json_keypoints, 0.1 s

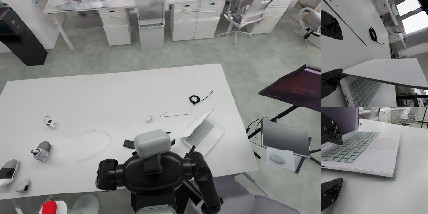R 213 -316 38, 66 -52 -54, -43 33 -84, 69. L 325 -156 91, 59 -75 -29, -80 -52 -29, 62. Camera -107 -37 1415, 48 -3 -88, -9 -100 -2
{"right": {"points": [133.0, -254.2, 102.7, 231.7, -331.0, 75.3, 193.5, -301.4, 0.1]}, "left": {"points": [253.5, -66.5, 126.4, 292.1, -177.6, 79.2, 357.5, -135.2, 103.2]}}

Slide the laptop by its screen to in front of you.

{"right": {"points": [132.3, -258.2, 108.7, 229.7, -336.4, 81.0, 192.1, -306.5, 6.4]}, "left": {"points": [247.0, -76.4, 126.8, 285.4, -187.6, 79.3, 351.4, -144.8, 103.6]}}
